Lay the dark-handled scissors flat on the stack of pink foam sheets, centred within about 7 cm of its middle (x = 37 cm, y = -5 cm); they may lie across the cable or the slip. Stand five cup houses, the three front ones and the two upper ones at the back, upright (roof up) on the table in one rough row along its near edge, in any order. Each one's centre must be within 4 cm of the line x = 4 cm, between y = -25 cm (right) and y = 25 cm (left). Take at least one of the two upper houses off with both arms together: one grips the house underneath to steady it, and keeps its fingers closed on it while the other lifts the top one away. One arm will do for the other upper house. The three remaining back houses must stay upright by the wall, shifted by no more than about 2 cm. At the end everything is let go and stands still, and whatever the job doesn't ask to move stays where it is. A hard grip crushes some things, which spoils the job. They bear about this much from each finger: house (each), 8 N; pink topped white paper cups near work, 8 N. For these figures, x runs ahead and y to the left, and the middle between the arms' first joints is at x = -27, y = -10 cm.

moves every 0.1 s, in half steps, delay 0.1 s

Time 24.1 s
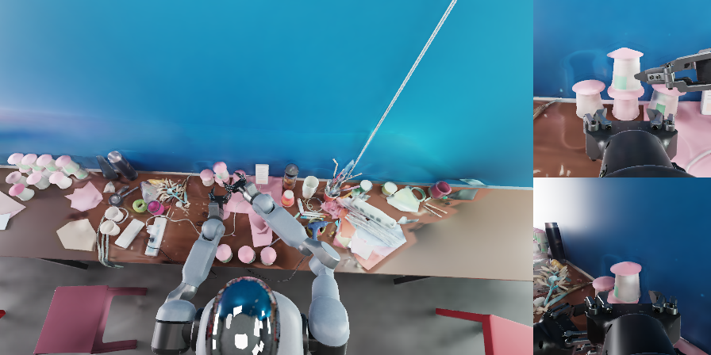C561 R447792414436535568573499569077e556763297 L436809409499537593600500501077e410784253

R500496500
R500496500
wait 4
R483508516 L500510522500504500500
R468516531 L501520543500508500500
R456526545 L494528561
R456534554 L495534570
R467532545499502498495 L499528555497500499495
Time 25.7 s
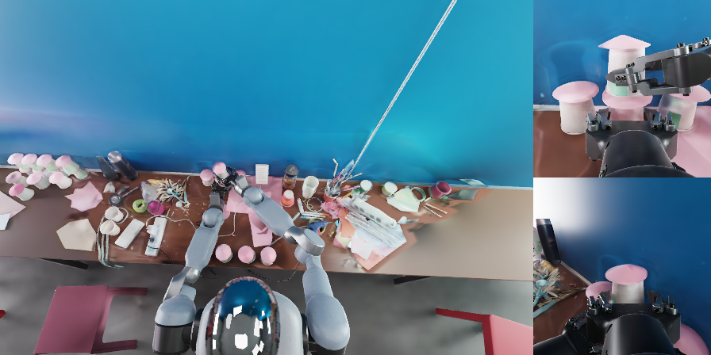C561 R435797426435534568572499569069e541755307 L436816425503537593600500497070e412782267

R502504499500502500495 L500502500500500500495
R499504498498500501495 L501500497500500500495
R499504498498500501495 L502500499500500500495
R500502500500500500495 L500500500500500500495
R500502500500500500495 L500500500500500500495
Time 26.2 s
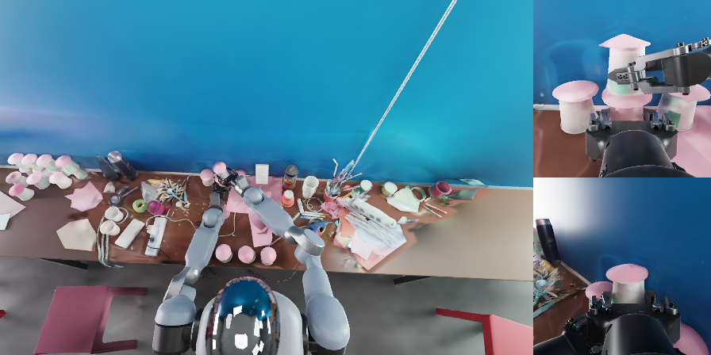C561 R435797426435534568572499569062e541755307 L436816425503537593600500497063e412782267

hold
hold
hold
R500486500500500500508
R502470499
R508452492
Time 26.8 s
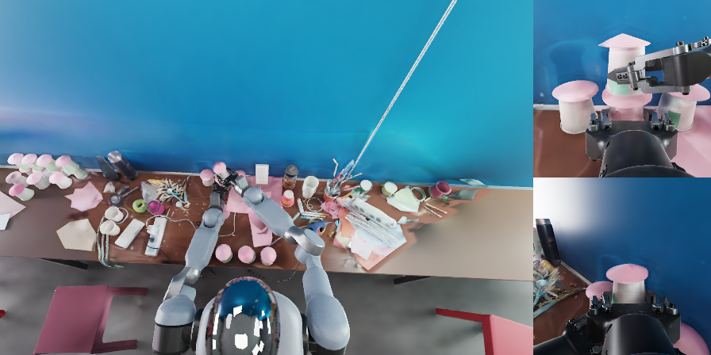C561 R435797425435535568572499569061e542755307 L436817425503537593600500497061e412782267

R514442487
R507460491
R498480494e513490505
R499494498e507490506
R502492504
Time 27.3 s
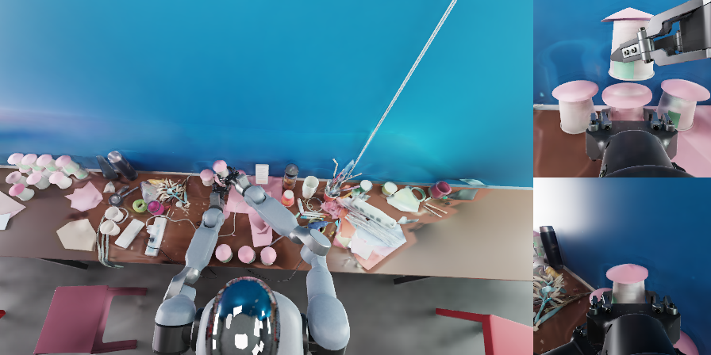C561 R437790423435534568572500569061e547754307 L436817425503537593600500497061e412782267

R502492504
R501494502
R501494502
R501496502
hold
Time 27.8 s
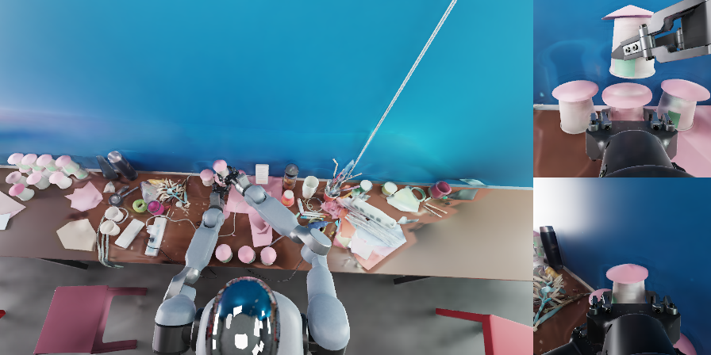C561 R437789424435534568572499569061e548754307 L436817425503537593600500497061e412782267

hold
hold
R517498480
R537494458
R561498428
R571492407500500500500
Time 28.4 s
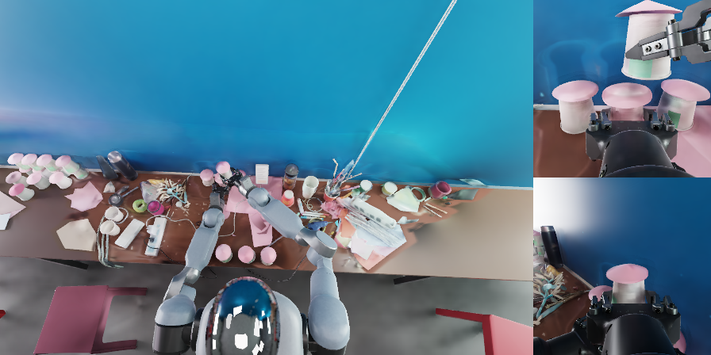C561 R443788419436534569573499569061e556755304 L436817425503537593600500497061e412782267

R581498398500502500500
R576500393 Le486494504
R581506394499502503500 L500500500500500500515e484494504
R584508397499504503500 L500500500500500500515
R582508397499504503500 L500492485500500500511
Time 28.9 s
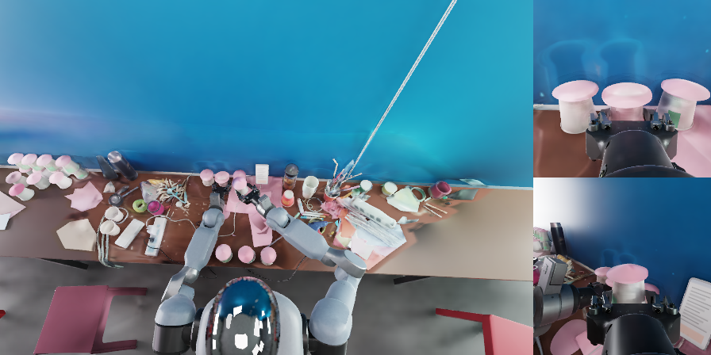C561 R467790395438534571575498566061e583760285 L436817425503537593600500497069e410782266

R583508399e579498395 L499486468
R585508399500504500500e576490392 L496474434
R587512398 L496462408
R582512396498504501500 L487452403491518499500
R582514397500506500500 L479446409481536502500
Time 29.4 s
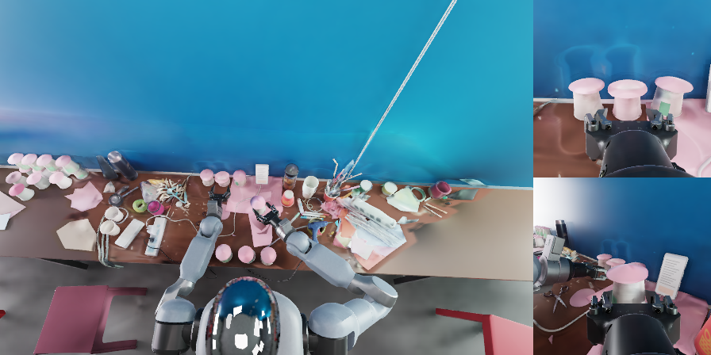C561 R490792370441534573578499563061e604755260 L435812410505540592600500494075e403781256

R576516392500506500500 L455438435479544507500
R577522391498508501500e551434404 L466452447476552506500
R570526388498508501500e542432410 L457460455476550510495e356368533
R565532383498510501500 L453466457476550515495e371354544
R560536381496512500500 L454482459477552518495
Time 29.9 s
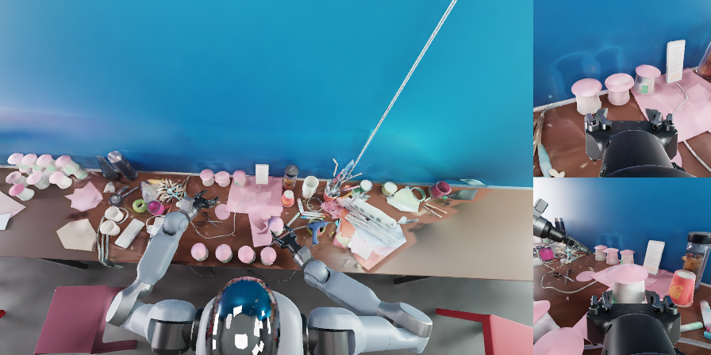C561 R511797344447533578583498556061e618738237 L427800394539559571588500452073e371759254

R557540380496512500500 L453492461479550518495
R538554395498508501500 L455506465483550516495
R524572407496506500500 L454512469486552517495
R513568438 L456518469486552519495e497456560
R501556462e486528473 L454514474490550517495
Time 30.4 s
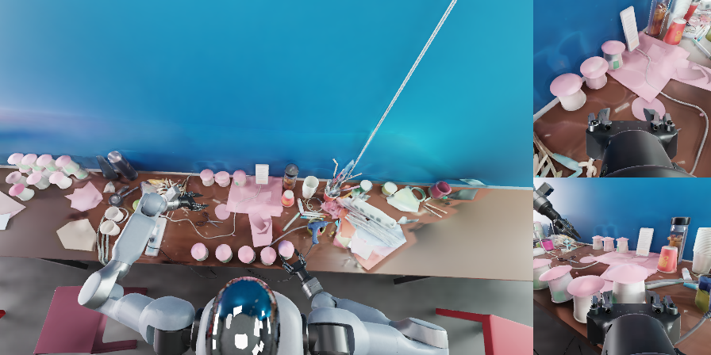C561 R521808319454533582587499550061e622728228 L419800383556576534552500415065e359737267

R499536483e488526477 L454516474493550518495
R501528487 L460516473493550520495
R501514493500500500533 L464514472495552519495
R498506496500500500533 L464514472499552518495
R499492498500498500524 L462516473502550519495
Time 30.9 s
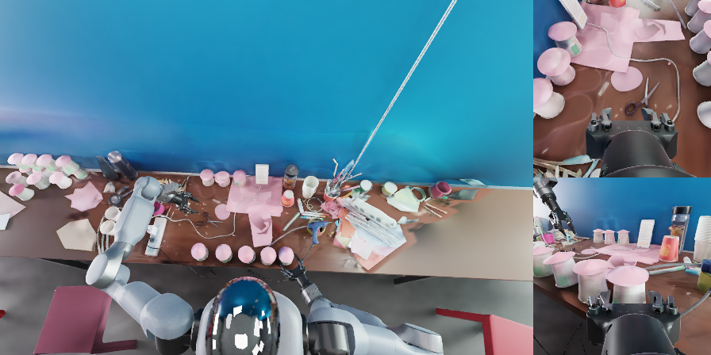C561 R521815315454534582587499549078e620731225 L410805374549587502504500400058e363732282

R499478498500498500507 L467514473502548519495e502464530
R499446498 L478510479501538513495e496458521
R499422498 L478506483502526510495
R496400495 L483504490502512504495
R497392493 L493502494500502500495
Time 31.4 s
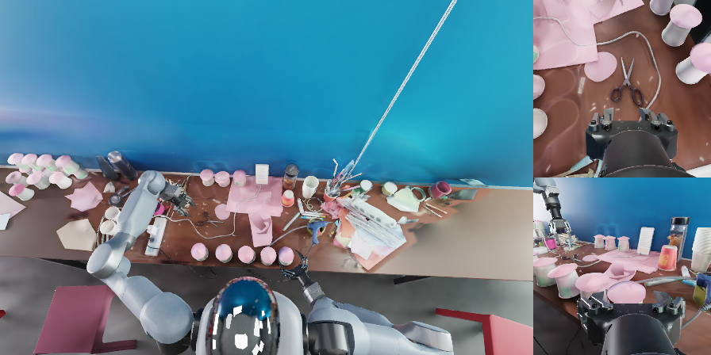C561 R522803315454534582587499550093e623722227 L405808369536593489470500405050e364727288

R502414480 L498500496499500498495e490470502
R508442468 L497500497500498500495e490464502
R505476476 L491500499
R500494489 L497500497
hold
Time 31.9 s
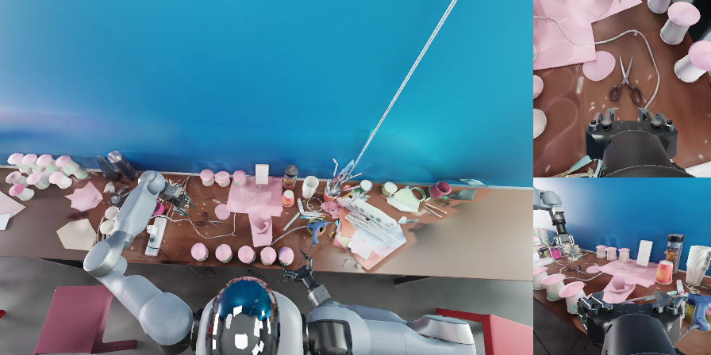C561 R524787311453534582587499550093e627705232 L404808369535593489469500405044e363723288

hold
hold
hold
hold
hold
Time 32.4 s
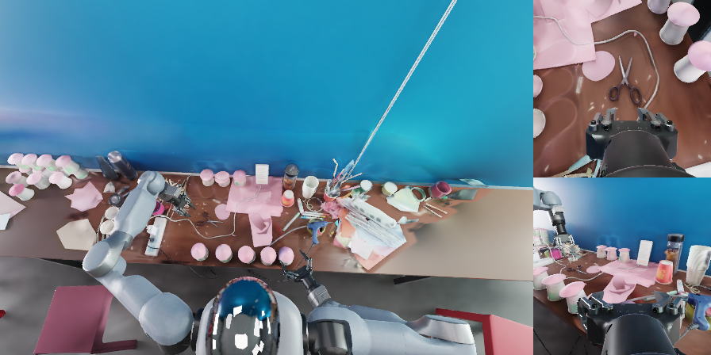C561 R524787311453534582587499550093e627705232 L404808368536593489470500405044e363723288

hold
L516506496500500500492
L531512491500500500492
L559526479499502498489
L576534474500502500493
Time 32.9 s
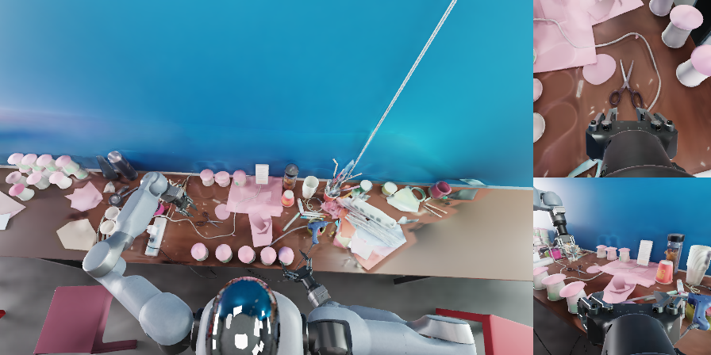C561 R524787310453534582587499550093e627705232 L409809368536593490471501404036e363723288

L570544475498504501495e506502508
L557550480e508502514
L528540488
L513528495
L504516498
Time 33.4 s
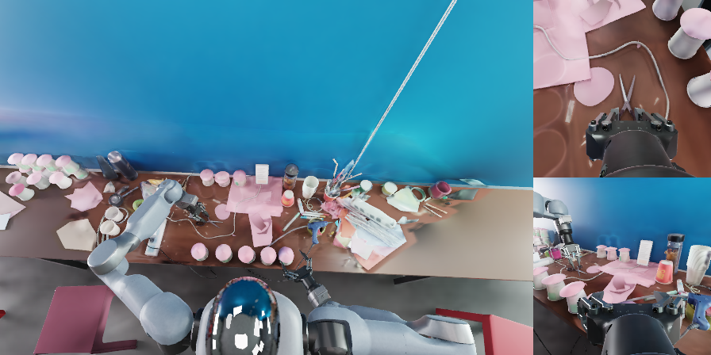C561 R524787310453534582587499550093e627705232 L421819363536593489469500405030e364725289

L501508497
hold
hold
L500506500
L500508500
L500510500
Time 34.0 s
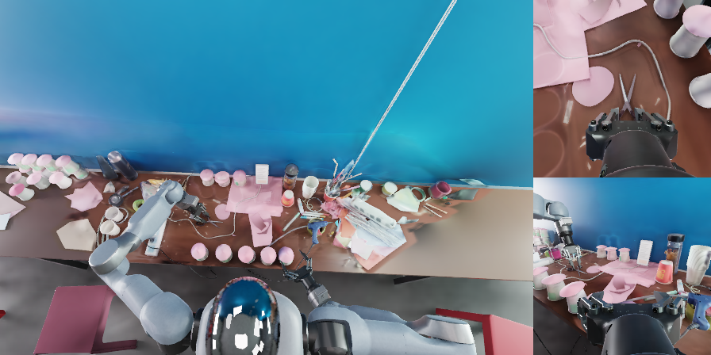C561 R524787310453534582587499550093e627705232 L422821363536593489469500405030e365725290

L500510500
L501512497
L501512497e500488504
L500500500
L500500500500500500500
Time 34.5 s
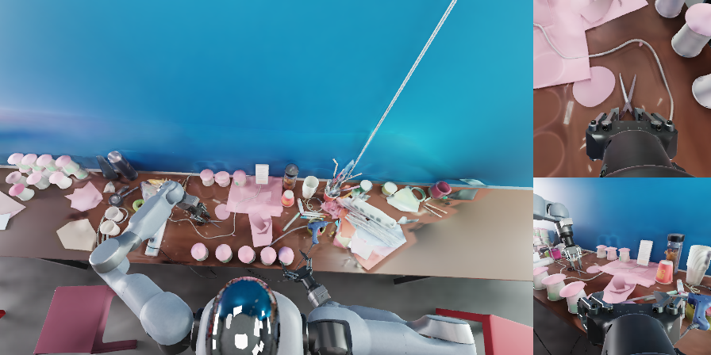C561 R524787310453534582587499550093e627705232 L422822364537592489469501405030e365725290

hold
hold
L499502498500500500492
L499502498500500500492
L500502500500500500484
L500502500500500500485
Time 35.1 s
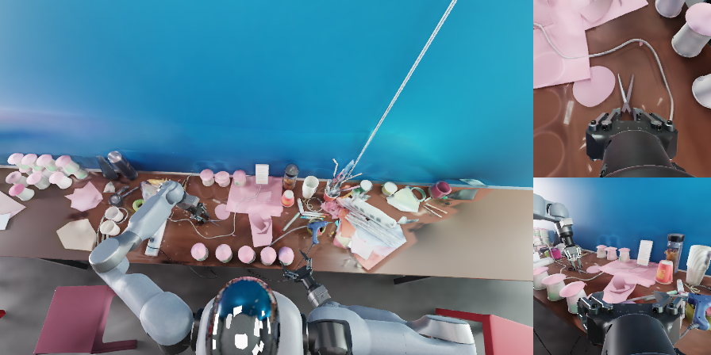C561 R524787310453534582587499550093e627705232 L422822364537592489469501405023e365724291

L500502500500500500487
L500502500500500500490
L500500500500500500491
L500500500500500500495
L510482504498498501495
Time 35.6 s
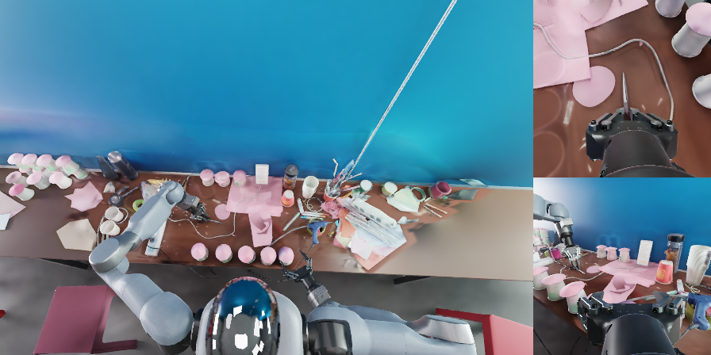C561 R524787310453534582587499550093e627705232 L422822364537592489470501405013e365724291

L519464509498496501495
L553440527502488499490
L577426539502480499490
L608448550501476497490
L622478557501474497490
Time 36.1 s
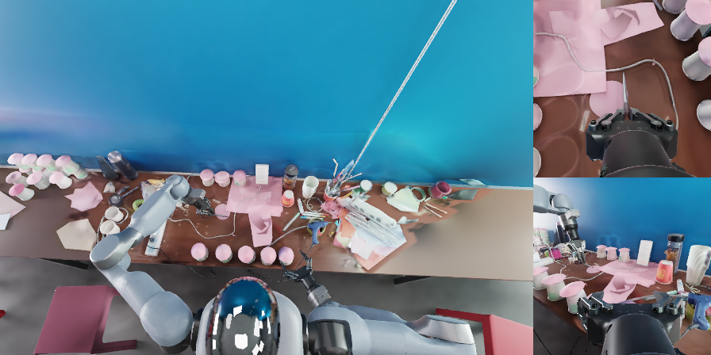C561 R524787310453534582587499550093e627705232 L433812370537593493482500402013e368723295

L626496555499472498490
L621494559502470499490
L617494561502470499490
L618494558499470498490
L604514551499472498490
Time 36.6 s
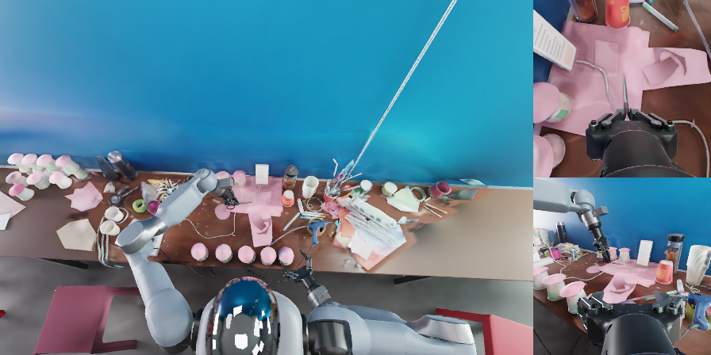C561 R524787310453534582587499550093e627705232 L464811384538593504509500400013e382728308

L591534544500476500490
L557542528500482500490
L524532525502490504490
L507524517501494502490
L512516508500496500490
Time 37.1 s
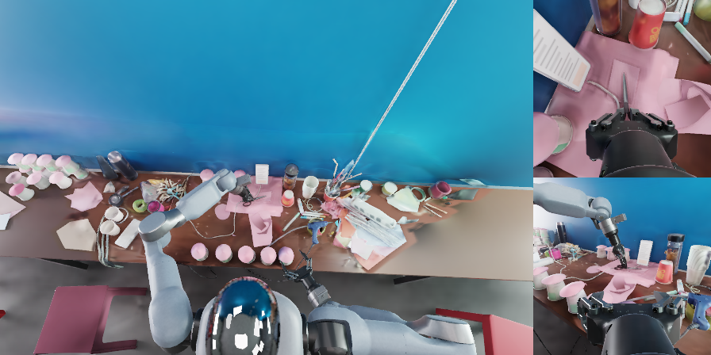C561 R524787310453534582587499550093e627705232 L481818393537592510525500403013e396728317

L507506506500498500522
L503500501500500500522
L500498500500500500518
L501498502500500500505
hold
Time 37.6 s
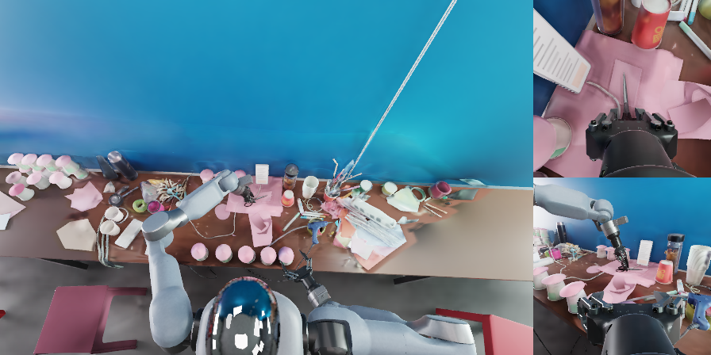C561 R524787310453534582587499550093e627705232 L483820393537593510526500403033e398729318

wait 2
L502484499
L500470500
L493440499
L488422492
L476410480
